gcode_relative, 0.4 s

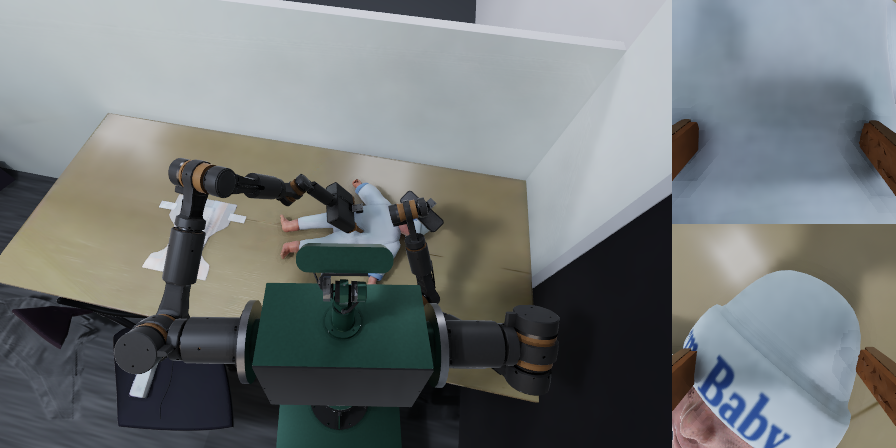R 473 -269 116, 44 -21 -87, -69 -70 -18, 72. L 459 -59 96, 0 -62 -78, -100 -6 5, 72. Camera -148 8 1141, 49 1 -87, 1 -100 0

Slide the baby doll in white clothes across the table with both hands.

T1 G91 G1 X-2.8 Y-3.8 Z0.4 A0.1 B0.4 C-0.3 S72.0
T2 G91 G1 X-0.4 Y-3.4 Z0.0 A-0.2 B-0.2 C-0.6 S72.0
